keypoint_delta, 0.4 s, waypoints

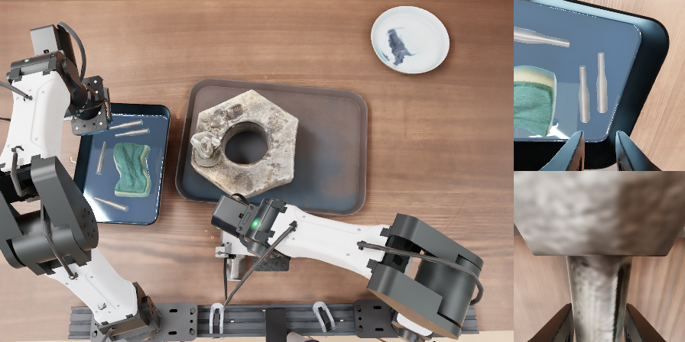R 36 889 110, 6 100 -1, 2 1 100, 31. L -302 805 368, 7 98 18, -17 -17 97, 21. Camera 913, 0 95 30, 100 -1 0

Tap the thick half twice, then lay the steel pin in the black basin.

R500500500501500531499500469 L500500499502499505503501496
